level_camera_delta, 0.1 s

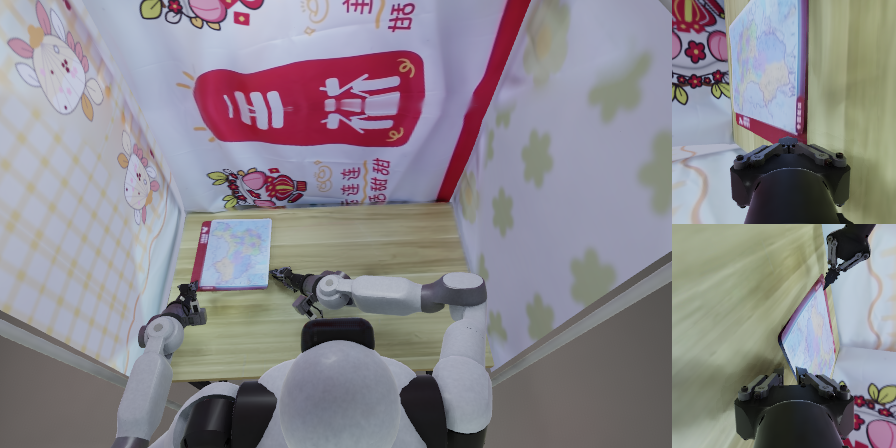R -216 1188 575, -71 53 46, -44 -85 29, 18. L -468 1196 550, -5 61 79, 4 80 -60, 0. Camera 1203, 0 84 55, 100 0 0

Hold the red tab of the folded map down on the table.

R494498499499500500501 L500504499499500500500
